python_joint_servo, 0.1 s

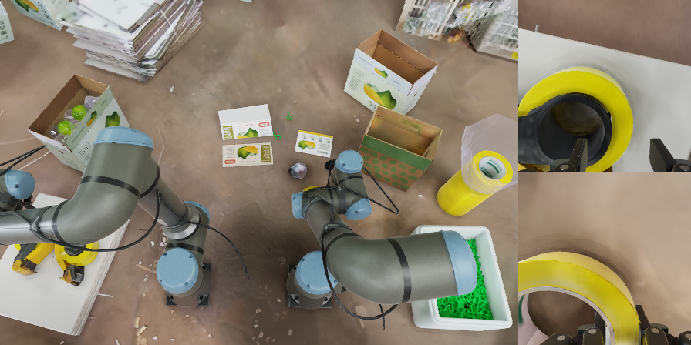R joints -82 -78 -150 -43 91 13, 287 -289 36, 0 0 -100, -9 -100 0, 26. L joints -5 -100 -105 -66 91 -5, 176 710 162, 0 0 -100, 100 -1 0, 54. Camera -231 -43 1269, 46 1 -89, 1 -100 -1
right.servo_j([-1.426, -1.366, -2.615, -0.754, 1.593, 0.232])
right.gripper.move(0.026)
left.servo_j([-0.090, -1.747, -1.840, -1.150, 1.584, -0.079])
left.gripper.move(0.054)

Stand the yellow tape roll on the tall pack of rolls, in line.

right.servo_j([-1.426, -1.319, -2.594, -0.818, 1.593, 0.231])
right.gripper.move(0.000)
